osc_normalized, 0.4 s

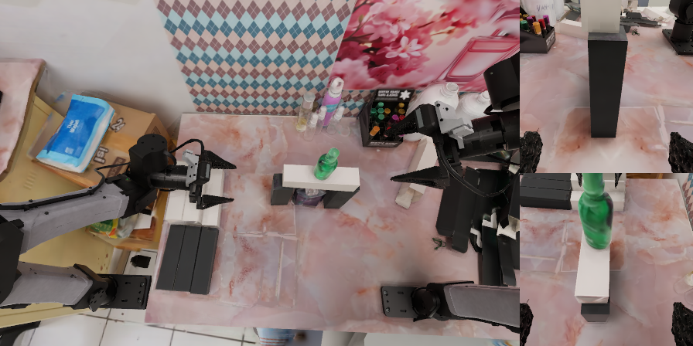R 267 -238 295, 2 78 -62, 100 -1 1, 90. L 256 85 141, 0 -97 -24, -100 0 0, 83. Camera 59 -1 725, 36 2 -93, 3 -100 -1

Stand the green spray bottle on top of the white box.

[-0.001, -0.002, 0.005, 0.000, 0.000, 0.000, -0.92, 0.000, 0.000, 0.000, 0.000, 0.000, 0.000, -0.77]
